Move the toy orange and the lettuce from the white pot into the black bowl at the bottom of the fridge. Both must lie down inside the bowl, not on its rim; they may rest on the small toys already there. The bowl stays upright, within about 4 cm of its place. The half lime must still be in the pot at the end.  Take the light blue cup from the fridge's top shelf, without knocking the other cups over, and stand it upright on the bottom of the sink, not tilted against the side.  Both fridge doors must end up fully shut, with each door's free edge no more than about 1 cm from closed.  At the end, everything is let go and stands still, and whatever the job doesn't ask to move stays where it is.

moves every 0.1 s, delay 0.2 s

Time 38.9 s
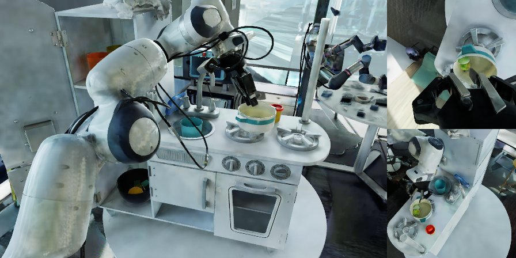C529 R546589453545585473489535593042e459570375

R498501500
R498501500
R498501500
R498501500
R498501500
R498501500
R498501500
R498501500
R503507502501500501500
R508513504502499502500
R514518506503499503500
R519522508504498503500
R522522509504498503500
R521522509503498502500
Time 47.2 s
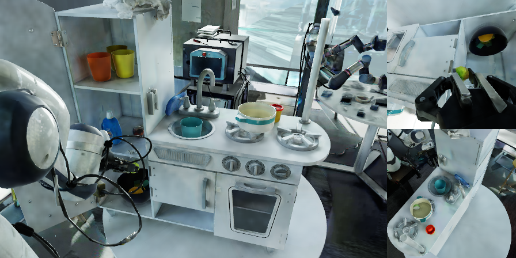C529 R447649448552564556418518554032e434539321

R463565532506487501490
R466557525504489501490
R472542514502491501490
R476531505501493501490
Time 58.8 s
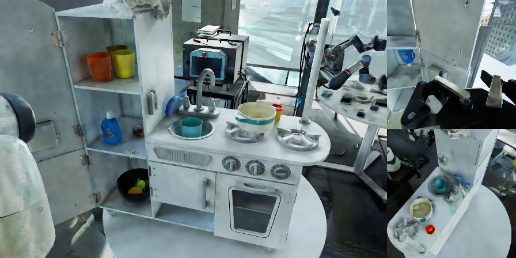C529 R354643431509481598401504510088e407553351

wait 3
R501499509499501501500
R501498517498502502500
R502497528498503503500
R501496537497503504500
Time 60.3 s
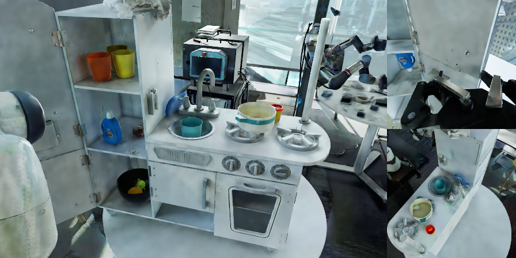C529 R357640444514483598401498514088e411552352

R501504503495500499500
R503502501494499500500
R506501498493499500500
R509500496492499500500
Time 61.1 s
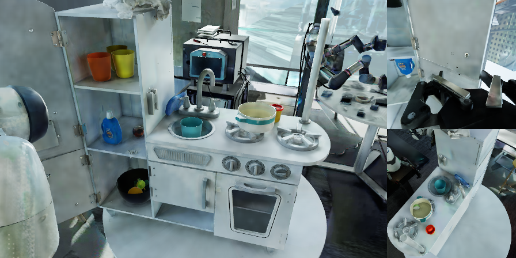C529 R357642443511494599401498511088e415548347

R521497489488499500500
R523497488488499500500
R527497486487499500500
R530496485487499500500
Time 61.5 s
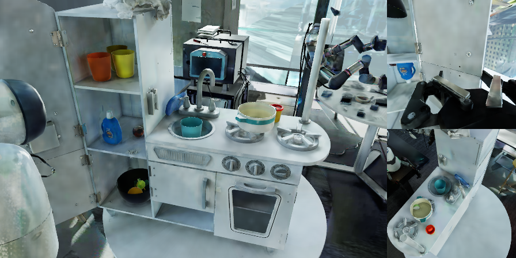C529 R359642440507507600400497507088e419544337

R535497483486499501500
R540497481485500501500
R546497478485500502500
R551497476485501502500
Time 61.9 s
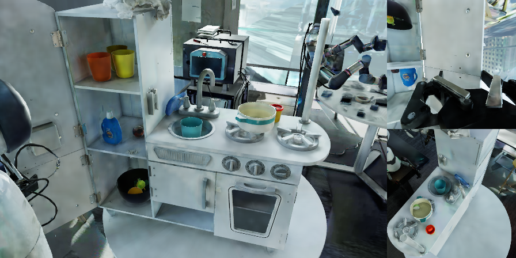C529 R363643436502520598400496503088e422540323

R557497476485501501500
R560497476485501501500
R565498478485499499500e520509449
R567498479485497497500e520509457
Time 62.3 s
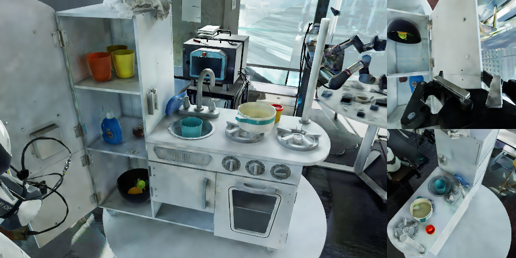C529 R374644427498540592400493501088e426540303

R573500481485496496500
R576501482485497495500
R580503487486502495500
R583504492487507495500
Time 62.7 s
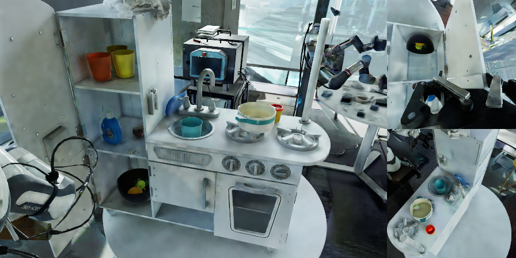C529 R393644420495555583400493499088e431542290

R581504500490512496500
R578505506492515496500
R575505515494518496500
R569506520494519497500
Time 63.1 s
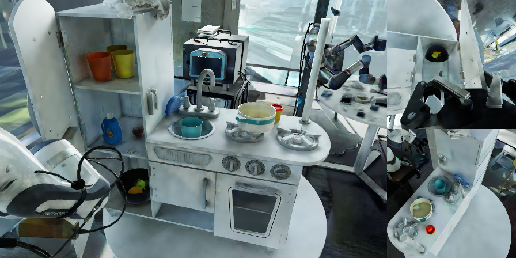C529 R415645416501566575400495506088e427544286

R563504528496519498500
R559504535497518498500
R555505543498516499500
R552505551498514500500
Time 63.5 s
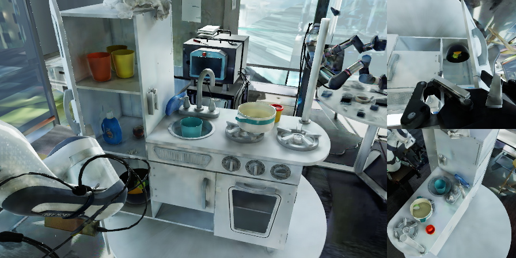C529 R436645419518568571404498526088e417544291

R547506559498510500500
R542507565498507501500e545485571
R533508562498504501500e551487564
R526510557498502502500
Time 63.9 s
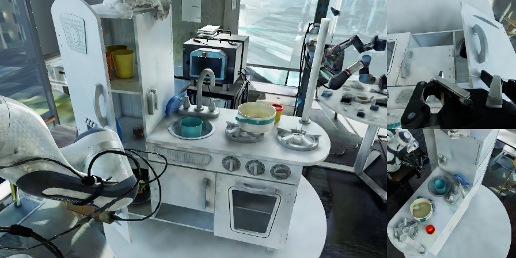C529 R450644430529568568408499540088e415542304

R520511547498501502500
R517509541
R515507534
R513506529
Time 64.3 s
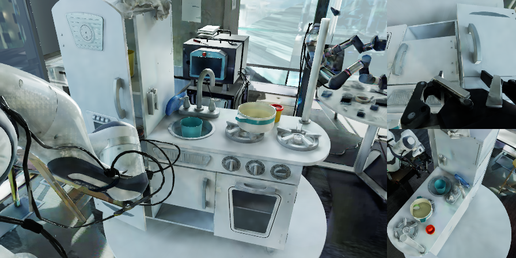C529 R456645443530569566409498542088e425539316

R511505525
R510504522
R509503520
R509503519
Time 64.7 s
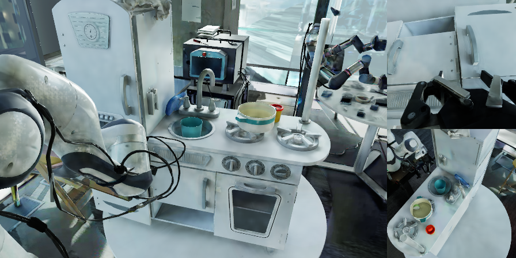C529 R458645448529569566409497542088e430539322

R508503516
R508504514
R507504513
R507504512
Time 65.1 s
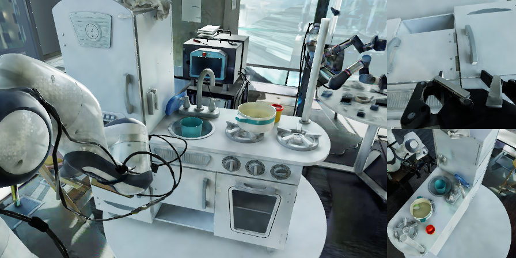C529 R459645450528569566409497542088e431539323

R507504511
R508504511
R507504510
R505504508
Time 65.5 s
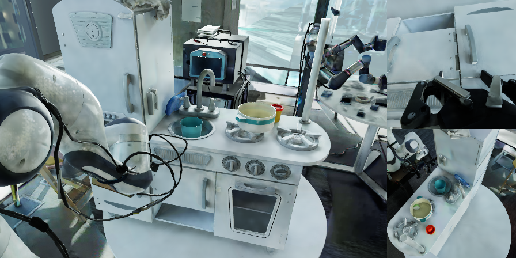C529 R459645451529569566409498542088e432539324

R504501508
R503498507
R503497507
R503497507
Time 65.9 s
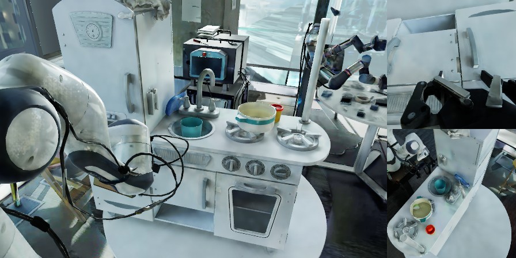C529 R460647451529570565409498542088e432539325

R500495498
R498494488
R493491472
R489489455500500500500
R487488447
R489488444
R492490453
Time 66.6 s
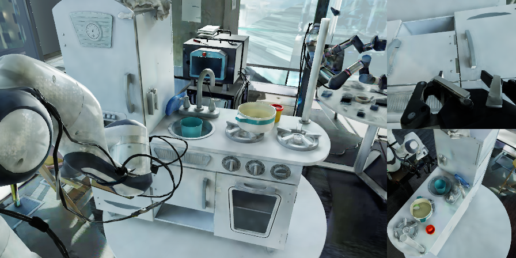C529 R458646448528571565409497541088e430539322

R494493462
R496496472
R497499479
R498500483
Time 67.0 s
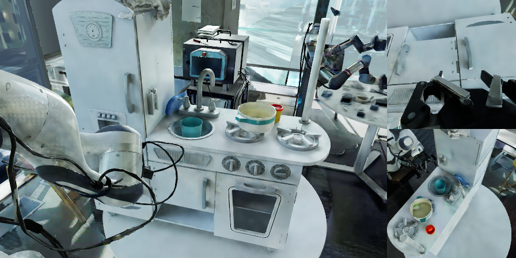C529 R456643440528570565409498542088e420540314

R497501486
R497501487
R497501487
R498500489
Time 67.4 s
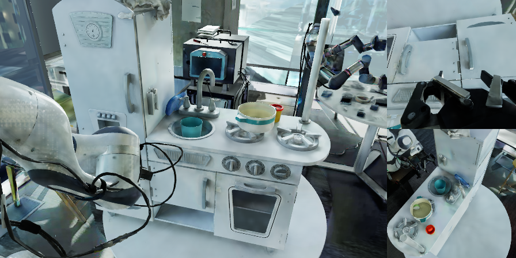C529 R456643437529570565409499542088e417541312

R499499492
R499499496
hold
hold
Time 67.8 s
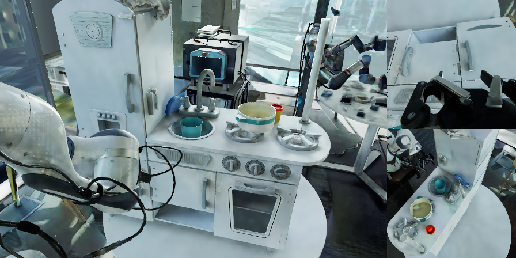C529 R455643434529570565409498542088e415541311

hold
R499501502
R499501502
R499501502
R500501502
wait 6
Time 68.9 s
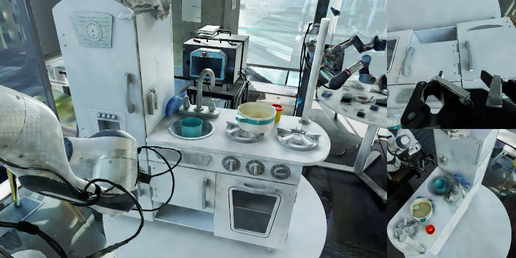C529 R455643434529570565409499542088e414542310

R500499502
R500499502
hold
hold
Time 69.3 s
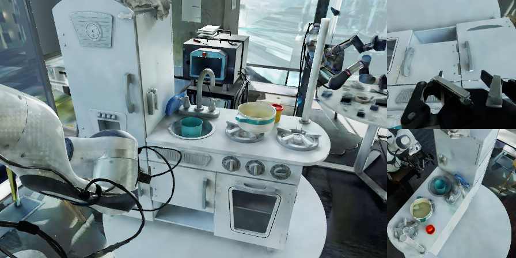C529 R455643434529570565409498542088e414541310

hold
hold
hold
hold
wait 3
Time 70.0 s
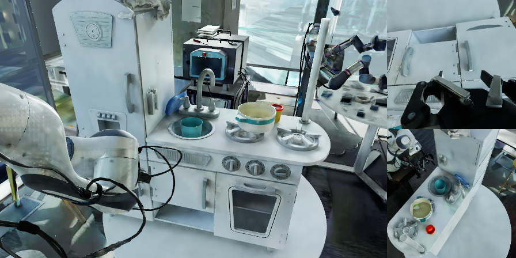C529 R455643435529570565409498542088e415541311

hold
hold
hold
hold
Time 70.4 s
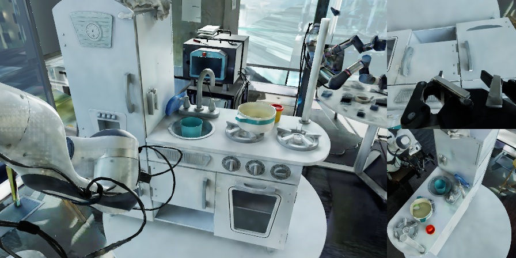C529 R455643434529570565409498542088e415541310

hold
hold
hold
hold
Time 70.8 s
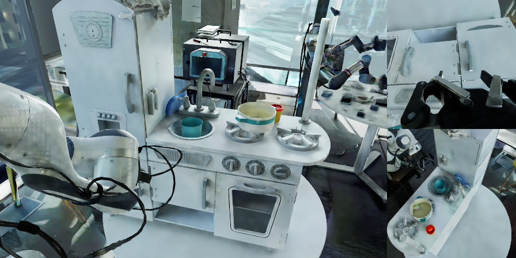C529 R455643434529570565409499542088e415541310

done
